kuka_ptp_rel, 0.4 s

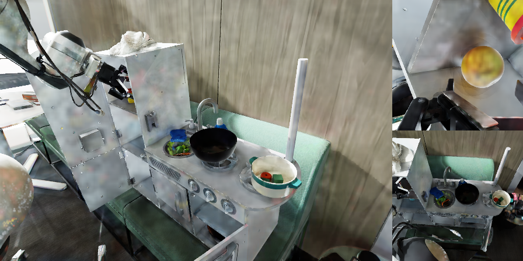R joints 34 32 -34 -93 -46 122 145, 729 -100 643, 23 -80 -56, 82 -15 55, 78. Camera -162 -318 880, 90 -2 -43, -3 -100 0

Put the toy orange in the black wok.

PTP_REL {A1 -0.39, A2 0.09, A3 0.51, A4 0.37, A5 -0.14, A6 -0.38, A7 -0.14}
GRIP(78.1)
